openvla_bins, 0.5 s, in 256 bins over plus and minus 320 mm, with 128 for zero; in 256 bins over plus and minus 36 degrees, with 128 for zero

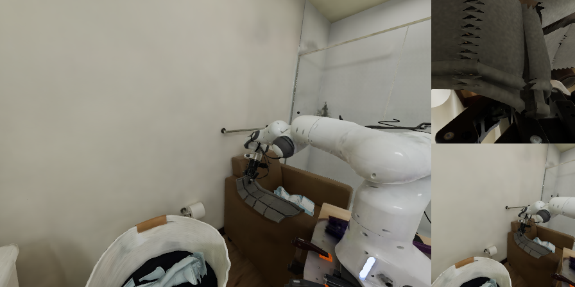R 248 289 1066, -33 92 -22, 52 -2 -85, 23. Camera 446, 1 -97 -22

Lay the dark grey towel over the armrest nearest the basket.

128 128 128 128 128 128 0
